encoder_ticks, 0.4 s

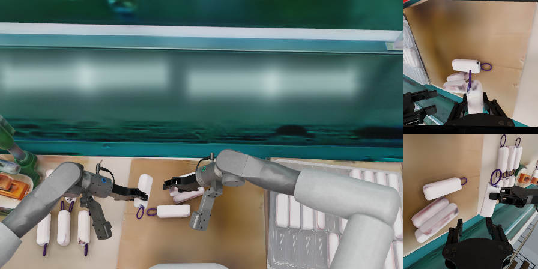R joints 99 27 -117 -93 -10 -22 22, 406 76 156, 5 63 -78, -7 78 62, 49. L joints -65 70 79 -103 34 -53 -32, 382 180 122, 7 -55 -83, 5 83 -55, 28. Camera 59 -4 1197, 45 0 -89, 2 -100 1
3172,2352,719,985,1938,1801,2303,49,1311,2843,2944,872,2434,1444,1680,28

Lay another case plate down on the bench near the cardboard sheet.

3178,2261,706,1037,1584,1628,2171,50,1248,2804,3010,863,2430,1567,1325,0
